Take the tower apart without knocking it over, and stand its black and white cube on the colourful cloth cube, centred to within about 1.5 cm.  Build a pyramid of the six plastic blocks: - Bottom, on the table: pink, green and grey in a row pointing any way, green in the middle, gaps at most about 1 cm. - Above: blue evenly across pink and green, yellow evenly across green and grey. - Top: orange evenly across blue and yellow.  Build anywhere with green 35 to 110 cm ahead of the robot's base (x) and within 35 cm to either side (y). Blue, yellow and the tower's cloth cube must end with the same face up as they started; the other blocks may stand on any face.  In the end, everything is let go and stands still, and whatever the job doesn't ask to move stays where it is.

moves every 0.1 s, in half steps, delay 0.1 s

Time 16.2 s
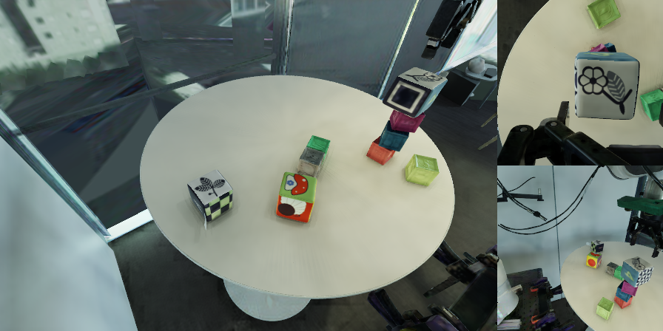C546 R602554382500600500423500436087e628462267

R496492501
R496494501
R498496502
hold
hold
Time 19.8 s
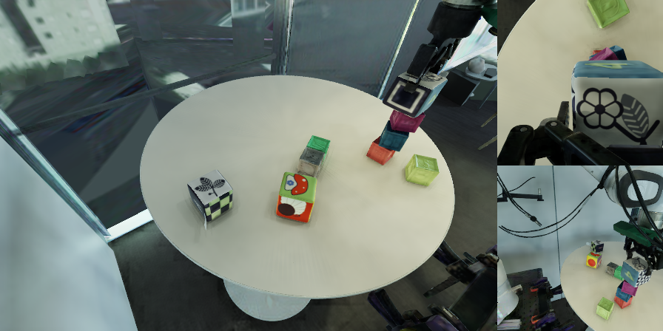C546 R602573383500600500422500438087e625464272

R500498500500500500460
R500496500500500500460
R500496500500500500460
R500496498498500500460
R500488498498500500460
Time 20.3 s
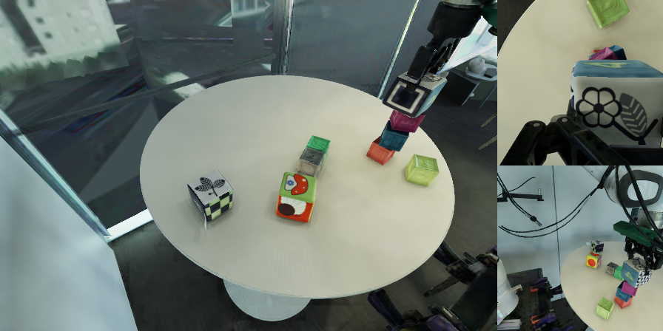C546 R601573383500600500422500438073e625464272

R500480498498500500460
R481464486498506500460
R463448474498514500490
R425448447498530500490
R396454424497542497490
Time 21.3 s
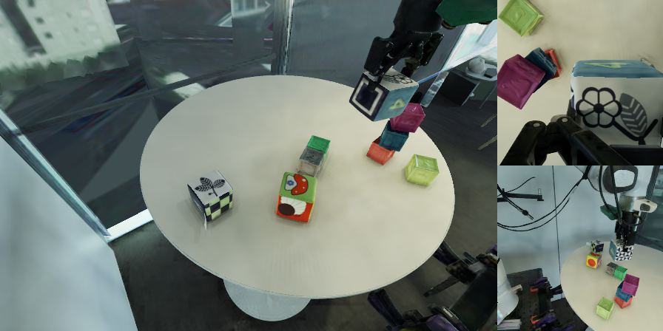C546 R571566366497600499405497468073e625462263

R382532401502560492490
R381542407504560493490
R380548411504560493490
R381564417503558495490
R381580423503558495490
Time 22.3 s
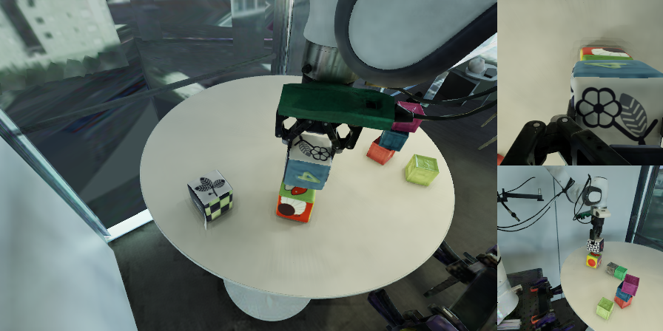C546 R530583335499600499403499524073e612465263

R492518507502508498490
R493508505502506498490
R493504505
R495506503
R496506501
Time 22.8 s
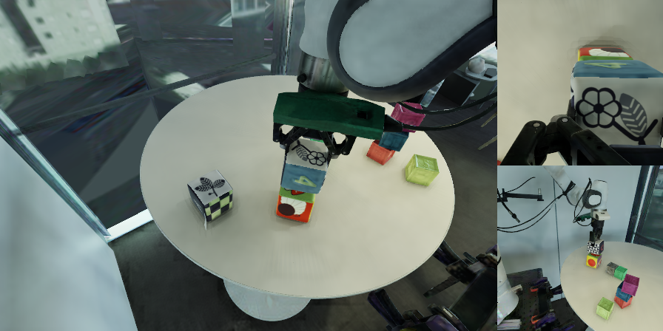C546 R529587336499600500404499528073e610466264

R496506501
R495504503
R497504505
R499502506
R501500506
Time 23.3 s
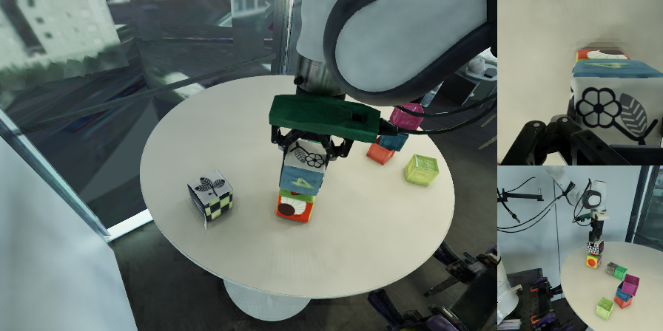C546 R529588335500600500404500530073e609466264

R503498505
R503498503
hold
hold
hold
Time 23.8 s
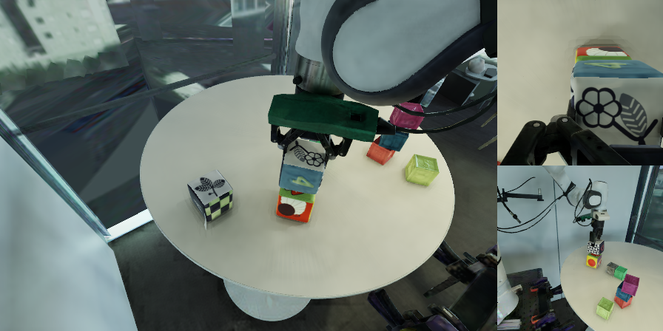C546 R529588336500600500404500530073e608466264

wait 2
R501510496
R501522494
R501530494
R501534496
R501530496
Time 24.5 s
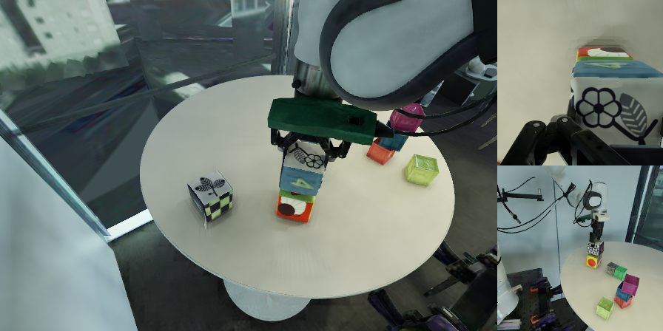C546 R529589336501600500404501529073e608467265

R503524497
R503516497
R501510496
R501506494
R503504495
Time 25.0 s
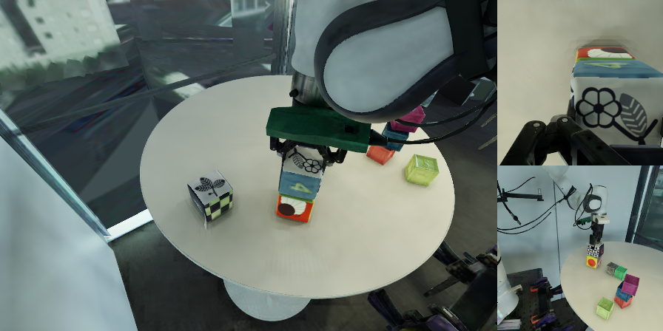C546 R529593336501600500404501529073e606468266

R503504495
R503504495
R503504495
R503502495
R501500494
R501498494
R501498494
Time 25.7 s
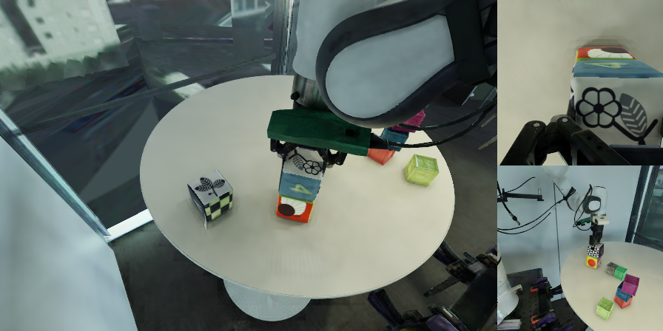C546 R529594336501600501404500529073e606468266

R501496496
R501496496
R501496496
R500496498
R500496498498502500514
R500498500498502500514
R500498500498502500514
R500498500498500500509
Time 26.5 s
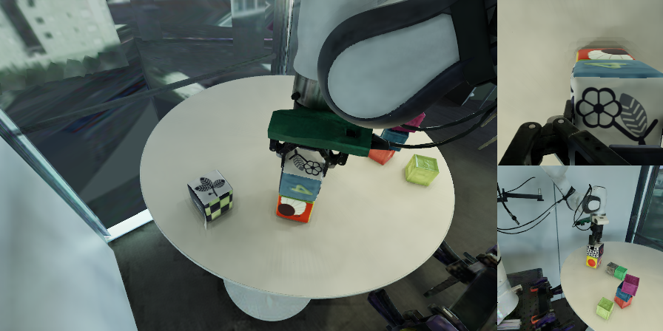C546 R529593335500600501404500529082e606467265

R502488498
R505480497
R505450497
R505424497
R541416521
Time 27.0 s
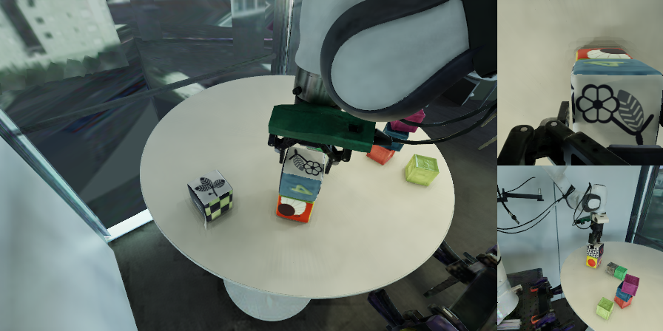C546 R529590335500600500405500530087e608466265

R575416549
R619436577
R646458593501494496500
R662478594501492496500
R663490588499490496500
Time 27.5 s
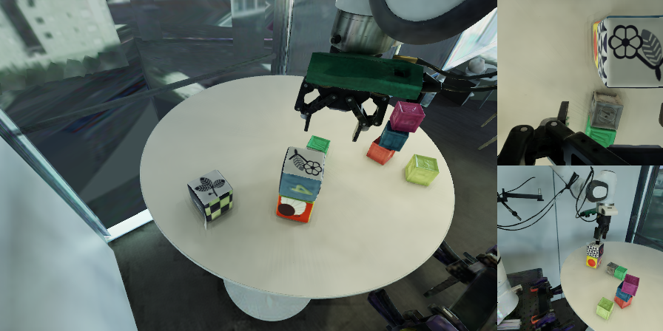C546 R544577346498600500405498532087e618463262

R662496584499490494500
R658498583499490494500
R656500583501490494500
R656500584501490494500
R656504584501490494500
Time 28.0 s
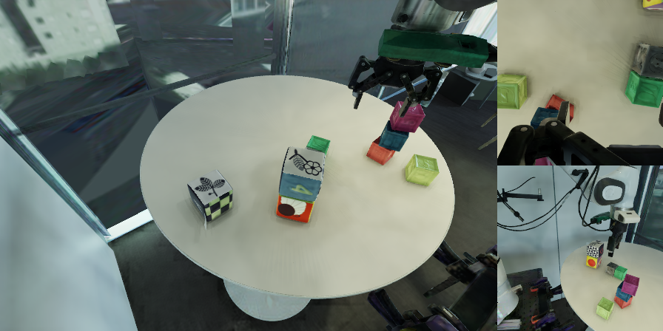C546 R573576363498600500405498531087e624462263

R655506588499490494500
R628510579499490494500
R599512572499490496500
R563516559499492496500
R539516549499492496500
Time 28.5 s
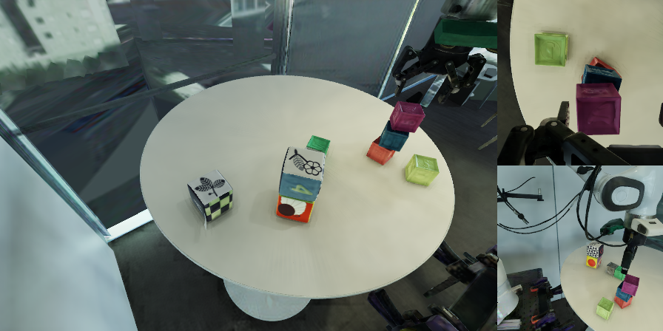C546 R600576375498600500404498529087e628462266

R518514539499492496500
R507510532499494496500
R504508528499494496500
R503506525498494498500
R503506523
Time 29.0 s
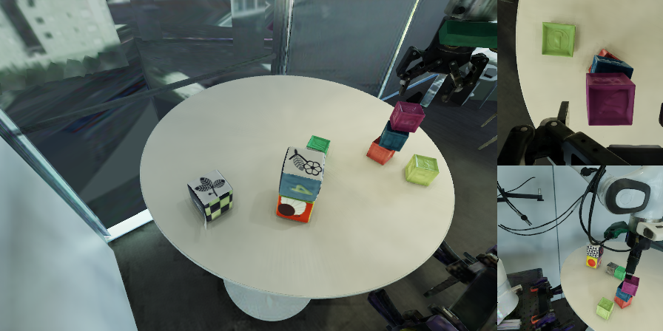C546 R603577377499600500404499528087e627463269

R503506523
R504506519
R503506513
R501502506
hold
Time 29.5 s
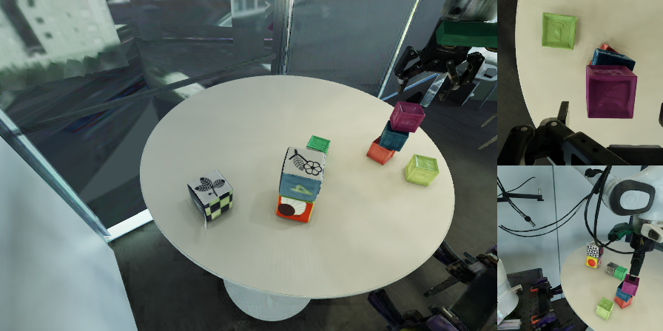C546 R604578380500600500403500526087e626464271

R497496497
R497496495
R497498493
R499498494
R499498494
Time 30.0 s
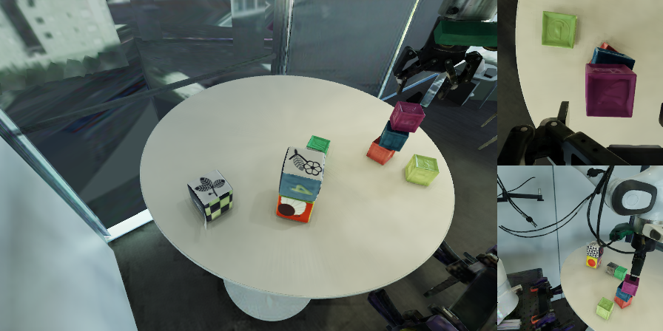C546 R603578381500600499403500525087e625464272

R501498494
R501498494
R501498494
R499512496502502500500
R497524497502504500500
R496540499
R497554503
R498564508
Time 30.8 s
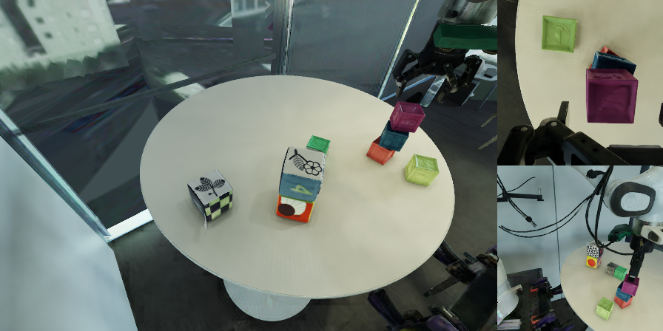C546 R603580379500600498403500526087e625464272

R498572510
R498564510
R498554508
R496536509
R496522509
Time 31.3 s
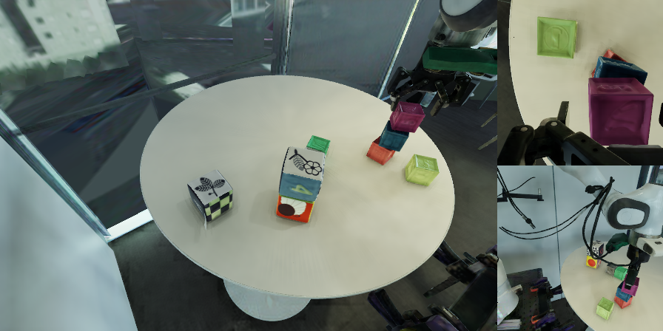C546 R604589379500600498404501528087e622466275

R496514511
R496510511
R496510509
R496512509
R496512507
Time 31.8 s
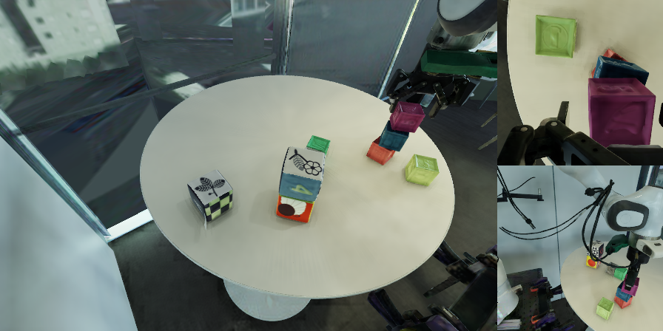C546 R603590379500600499404501527087e622466276

R499510504
R501506504
R503502503
hold
hold
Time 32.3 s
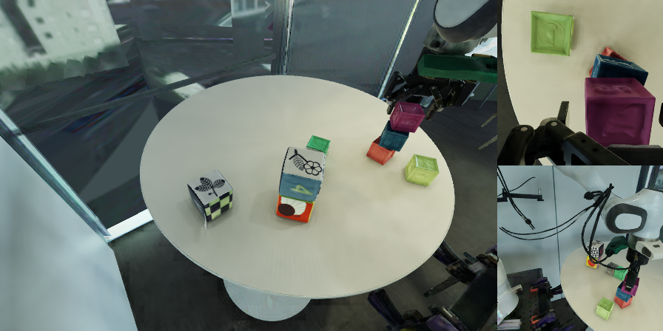C546 R603592380500600500404500527087e622467277

hold
hold
hold
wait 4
R498496500500500500460
R498496500500500500460
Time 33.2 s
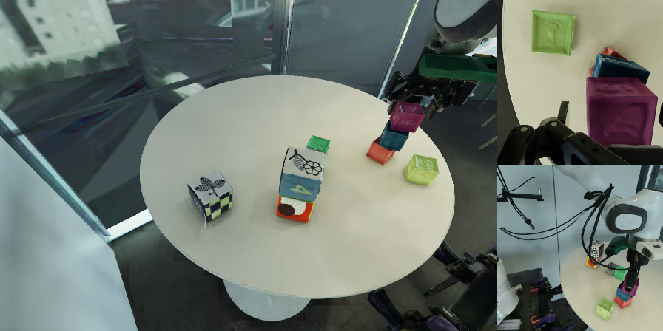C546 R603592380500600500404500527085e622467277

R498496500498500500460
R500496500498500500460
R500496500498500500460
R500498498498500500460
R501490496498500500460
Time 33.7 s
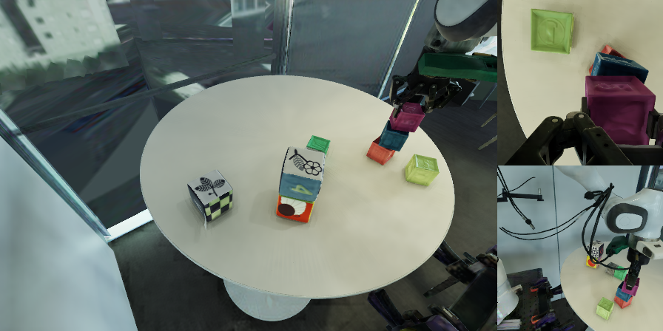C546 R603592380500600501404500527050e622467277

R501482496498500500460
R488452499498502500460
R477426503
R431430518498512500490
R389444531498520498490
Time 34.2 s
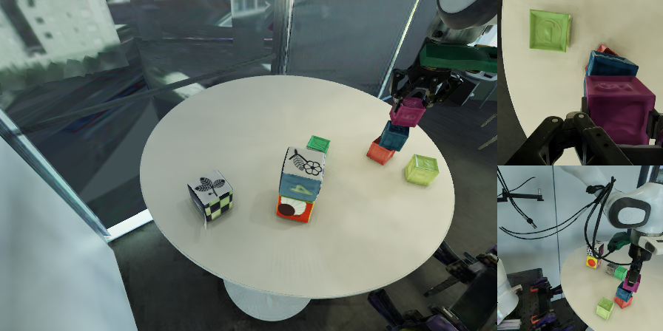C546 R601586381499600500404499527050e622467276

R354492542499524496490
R334538550499526496490
R336588557497528493490
R345618563495528493490
R379616560497524493490
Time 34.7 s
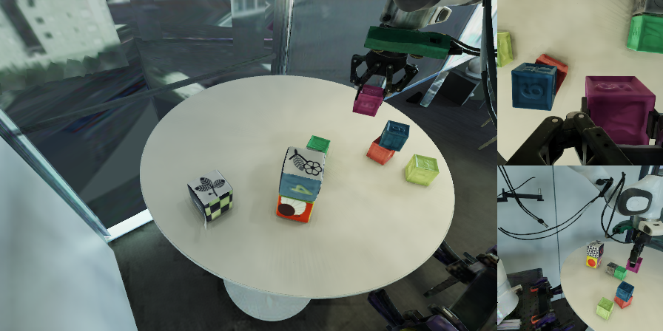C546 R574584386497600500408497539050e614471280

R408604556499520494490
R443578547501514494490
R465556540503510497490
R481532531504508499490
R487518524504506499490
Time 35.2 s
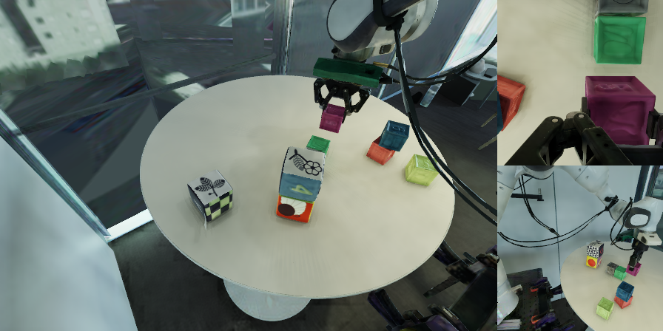C546 R560601392500600498411501546050e602483291

R492508519504506499490
R495506515504506499490
R495508513504506499490
R496508511504506499490
R496508511
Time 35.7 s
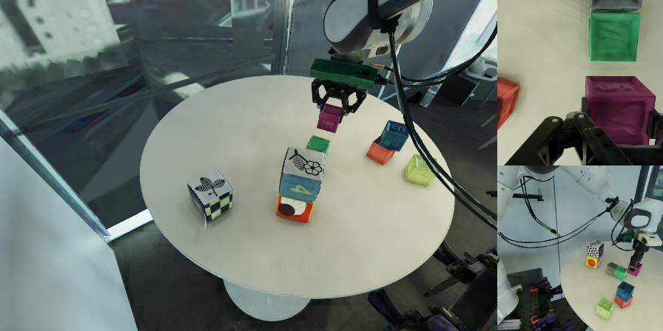C546 R559601393499600499412500547050e601484292

R498508508
R499504506
R500502502
hold
hold
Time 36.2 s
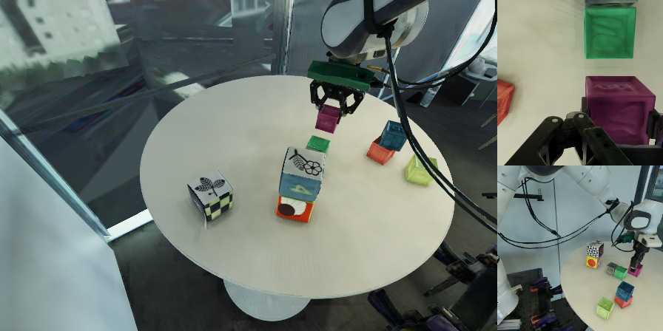C546 R558602394500600500413500549050e600485293

hold
hold
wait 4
R500508498498498500490
R498518498
R498536498498496500490
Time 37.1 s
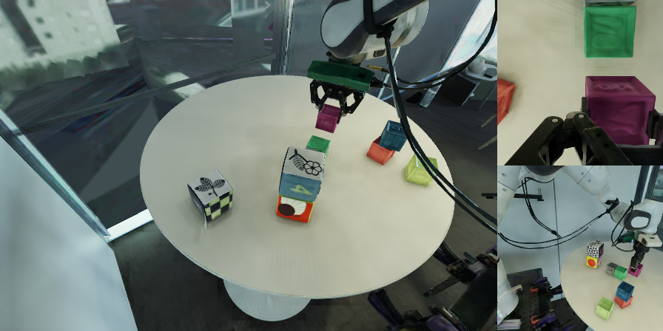C546 R558602395500600500413500549050e600485293

R498552498
R493562492
R489566485
R485560483
R486554481
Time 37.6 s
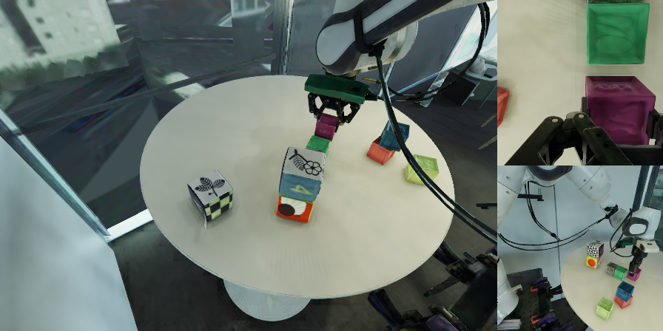C546 R558611394502600500412501548050e598489295

R489542483
R495534487
R496524489
R498518489
R498510489
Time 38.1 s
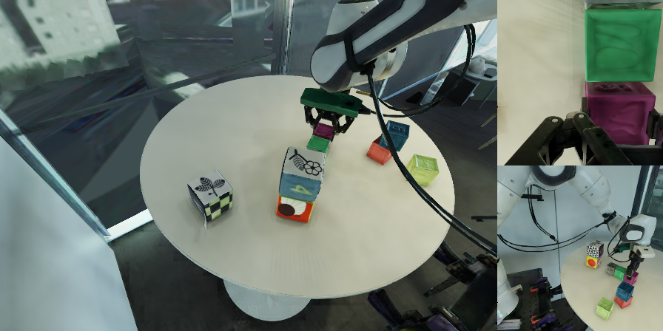C546 R557618393502600500412502548050e596492296

R496506489
R496504489
R496504489
R496504489
R498504491
R501502494
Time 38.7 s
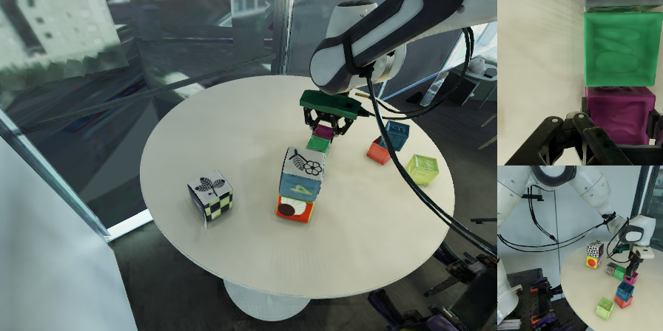C546 R557619392501600500412501548050e596492296

R501500494
R501500494
R501500494
R501500494
R501500494
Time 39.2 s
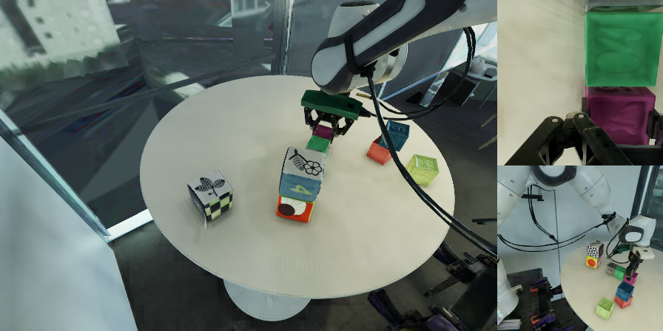C546 R557619392500600500412500547050e597492297

R501500494
R501500494
R501500494
R501500496
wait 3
R500500498500500500537
R500500498500500500537
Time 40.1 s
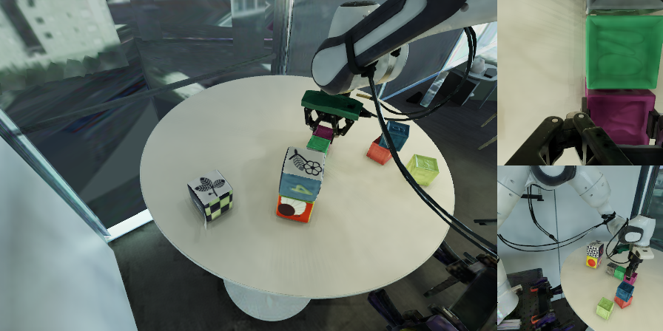C546 R557619392500600500412500547050e597492297

R500500498500500500537
R502496502500500498530
R500472508502500500522
R502452509502498500513
R514416501502490498505
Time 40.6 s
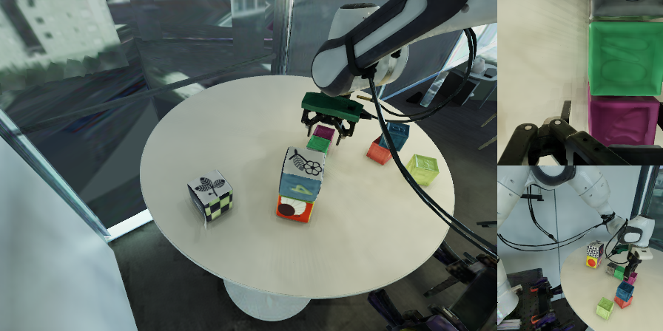C546 R557619391500600499412500547085e597491296

R528388492500480498500
R566368471501454496500
R598358453501432496500
R626376435501414496500
R641396422501404496500
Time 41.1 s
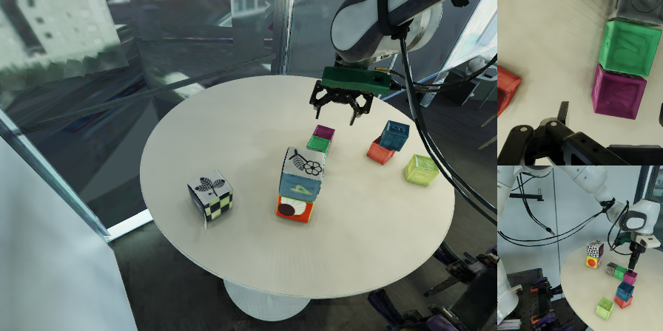C546 R562600389498600500403498525087e605480289

R646426413501398496500
R642446408501394494500
R640466411503392497500
R635478416503392497500
R633494424507392497500
